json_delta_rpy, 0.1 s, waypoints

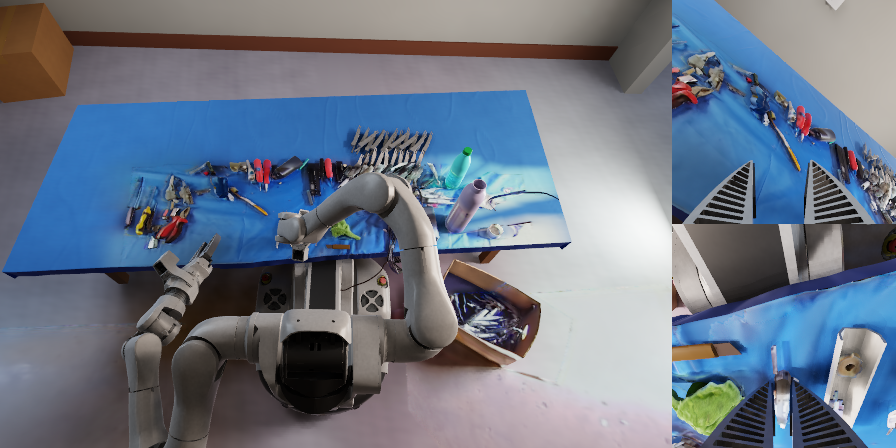R 475 32 26, 44 -18 -88, 18 98 -11, 17. L 357 351 168, 89 -11 -45, 22 -74 63, 50. Camera -177 -26 1279, 48 -1 -88, 2 -100 2

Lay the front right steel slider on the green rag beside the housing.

{"right": {"position": {"x": 2.3, "y": 1.2, "z": -1.8}, "rotation": {"roll": 0.1, "pitch": -0.3, "yaw": 0.0}, "grip": 0.00}, "left": {"position": {"x": 0.2, "y": -1.0, "z": -0.4}, "rotation": {"roll": -0.1, "pitch": 0.1, "yaw": -0.3}, "grip": 0.44}}
